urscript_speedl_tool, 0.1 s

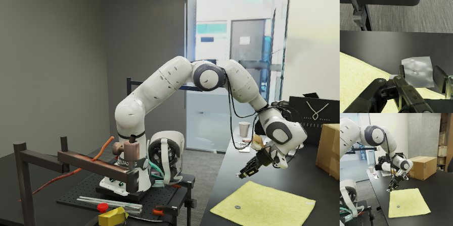R 346 552 1186, -65 71 25, 33 -3 94, 42. Camera 613, 0 21 98, 100 0 0

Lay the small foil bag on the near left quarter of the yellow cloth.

speedl(in_tool([-0.068, 0.000, -0.036, 0.00, 0.00, 0.00]), a=5)
rq_move(246)
